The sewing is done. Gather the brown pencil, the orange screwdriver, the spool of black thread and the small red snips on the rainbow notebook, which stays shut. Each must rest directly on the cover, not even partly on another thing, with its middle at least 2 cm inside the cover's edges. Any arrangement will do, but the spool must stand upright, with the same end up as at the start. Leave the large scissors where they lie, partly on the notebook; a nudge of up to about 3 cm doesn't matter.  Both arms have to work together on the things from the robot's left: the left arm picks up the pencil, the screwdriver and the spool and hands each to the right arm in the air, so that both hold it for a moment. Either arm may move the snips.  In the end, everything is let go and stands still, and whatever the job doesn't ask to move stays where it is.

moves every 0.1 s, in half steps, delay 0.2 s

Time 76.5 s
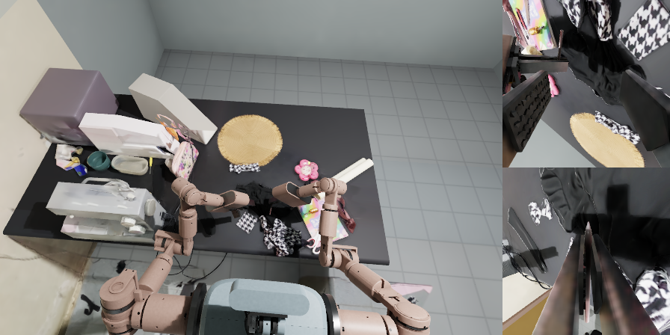C561 R526799370442581513578559481004e576765298 L499776357554581522418557493057e435771312

hold
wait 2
L496500504500498500500e498498502
L492496517498492498500e498496504
L483492534496484498500e499492508
L471490553496474498500e499488512
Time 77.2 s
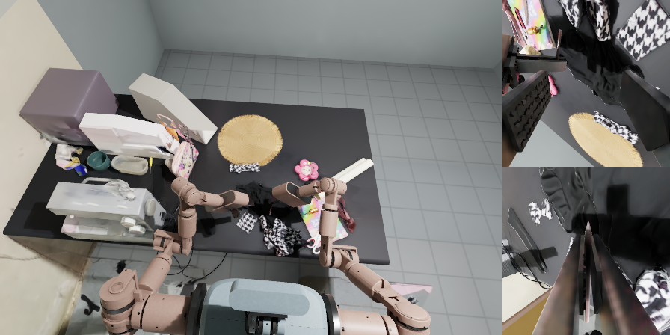C561 R526799370442581513578559481004e576765298 L498777357554581522418556492057e434771313

L460486568496466496500e499486514
L449482579493462495500e500482516
L436482588491456493500e500478520
L423482594489448493500e498474524
L409484597487444491500e496472526
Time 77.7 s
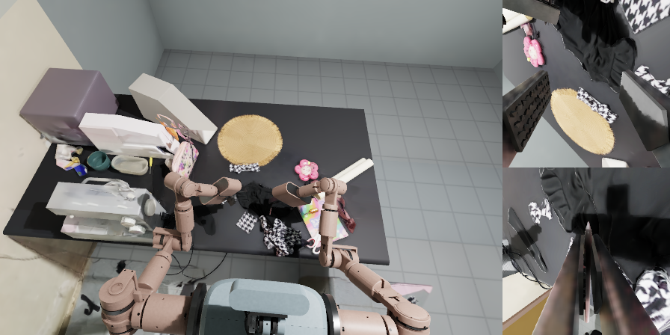C561 R526799370442581513578559481004e576765298 L487773376548581533427558463057e434766316

L399484596485442489500e497468528
L388488589483438490500e497464528
L379492582481436490500e497462528
L372498572481434490500e495460529
L369504559479434488500e495458529
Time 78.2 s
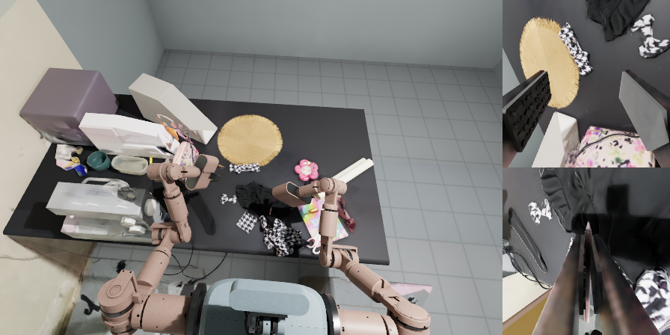C561 R526799370442581513578559481004e576765298 L463771397534584543459554427057e434760322

L367512543477434488500e493456529
L370518528475434488500e493454529
L379524514473436489500e491452529
L386528501471438489500e491448527
L396530488469444491500e489448527
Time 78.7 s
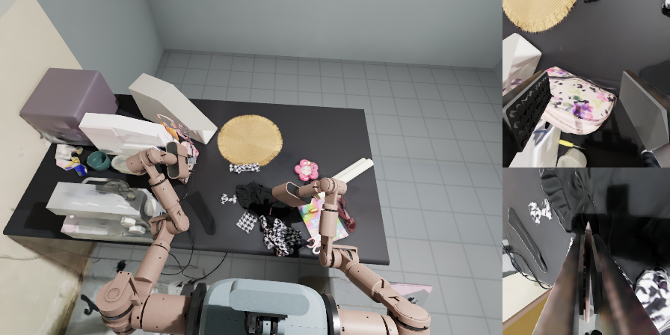C561 R526799370442581513578559481004e576765298 L429775409517590539516537408057e432749329

L407532477469446493500e488448523
L421532467469450495500e488450521
L432530460470456497500e488450519
L444524457470460499500e486448519
L451520454470464501500e486448517
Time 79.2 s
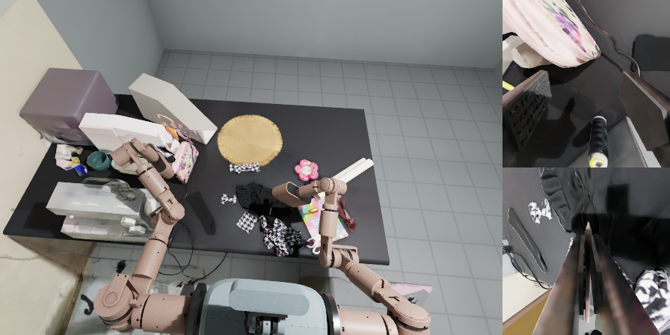C561 R526799370442581513578559481004e576765298 L403784402507599515565507424057e429735336

L460516456472468501500e485450515
L466510457474474502500e485452513
L472504460476480506500e487454511
L477500466479482508500e487456509
L479496472481484508500e487458507
